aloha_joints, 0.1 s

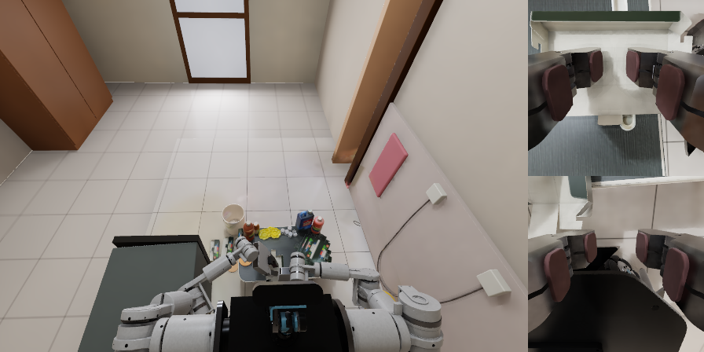R joints 134 -86 3 86 48 -86 -97, 309 -127 11, -7 0 -100, -5 -100 0, 60. L joints -107 -99 146 -72 -27 68 39, 426 -57 18, -2 -46 -89, -100 5 0, 40. Camera -86 66 1549, 65 -3 -76, -3 -100 2
[-1.871, -1.734, 2.541, -1.260, -0.472, 1.189, 0.683, 0.39, 2.335, -1.498, 0.053, 1.507, 0.840, -1.508, -1.690, 0.60]

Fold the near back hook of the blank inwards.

[-1.871, -1.734, 2.541, -1.260, -0.472, 1.189, 0.683, 0.40, 2.344, -1.497, 0.064, 1.516, 0.845, -1.518, -1.687, 0.59]
